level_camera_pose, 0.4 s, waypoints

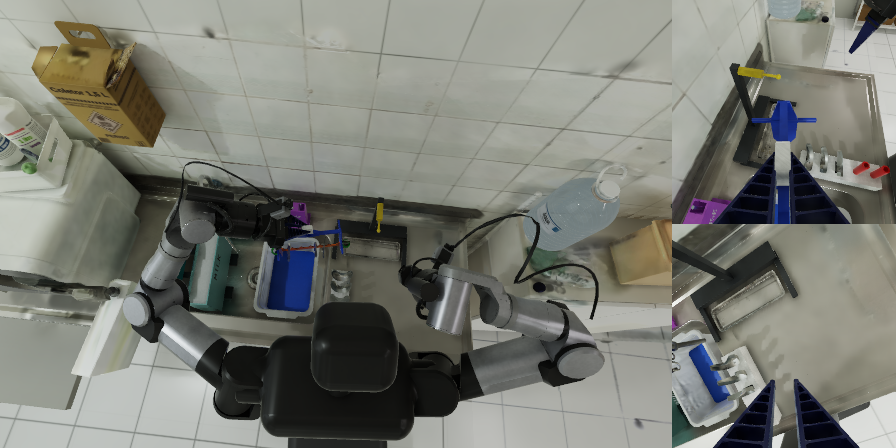R 214 904 188, 0 93 36, 82 20 -53, 18. L -70 829 312, 85 52 9, 11 0 -99, 12. Camera 1326, 1 93 37, 100 -1 0
R554726297500593536582520447018 L482707328585552509511500401012

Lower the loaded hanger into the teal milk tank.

R554726297500593536583520448018 L476708329584552513516500401000
